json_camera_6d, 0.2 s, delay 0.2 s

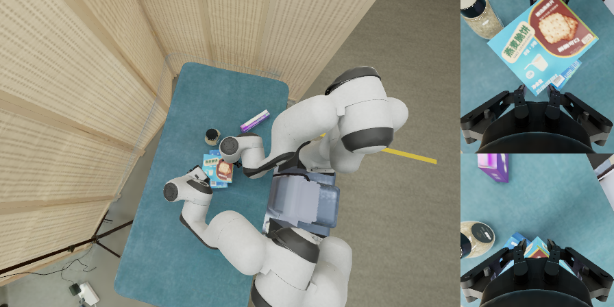R 10 30 1021, 4 18 98, 65 74 -16, 48. L -145 137 1002, 22 -1 97, 65 74 -14, 47. Camera 1092, 0 -19 -98
{"right": {"position": [0.010, 0.030, 1.021], "rotation": [0.761, -0.644, 0.084, 0.648, 0.745, -0.161], "gripper": 0.048}, "left": {"position": [-0.145, 0.137, 1.002], "rotation": [0.724, -0.667, -0.175, 0.652, 0.745, -0.141], "gripper": 0.047}}

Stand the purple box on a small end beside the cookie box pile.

{"right": {"position": [0.008, 0.022, 0.998], "rotation": [0.758, -0.641, 0.116, 0.652, 0.743, -0.151], "gripper": 0.083}, "left": {"position": [-0.150, 0.129, 0.978], "rotation": [0.724, -0.668, -0.175, 0.650, 0.745, -0.151], "gripper": 0.084}}
